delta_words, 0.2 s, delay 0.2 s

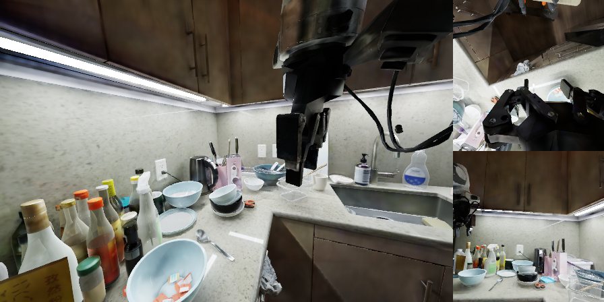R 122 75 227, 2 99 14, -73 12 -68, 67. Camera 572, -1 15 99, 100 5 0

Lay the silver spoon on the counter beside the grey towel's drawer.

R left 32 down 41 away 50 tipnear 1 ccw 1 tipleft 2 close 35
